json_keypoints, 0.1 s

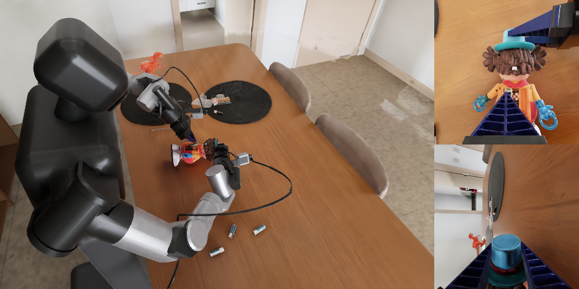R 455 170 69, 43 83 -34, 1 -38 -92, 46. L 349 229 105, 49 -16 -86, -32 -95 0, 0. Camera 147 -581 931, 24 65 -72, 93 -36 -1
{"right": {"points": [402.8, 69.5, 109.6, 454.6, 182.1, 99.2, 455.4, 156.9, 38.4]}, "left": {"points": [290.6, 248.2, 208.2, 346.0, 219.3, 105.2, 352.4, 238.2, 105.3]}}

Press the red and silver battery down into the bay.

{"right": {"points": [402.8, 69.7, 109.8, 454.6, 180.7, 95.5, 455.4, 158.7, 42.5]}, "left": {"points": [281.2, 250.4, 197.6, 333.6, 221.8, 93.0, 340.0, 240.8, 92.9]}}
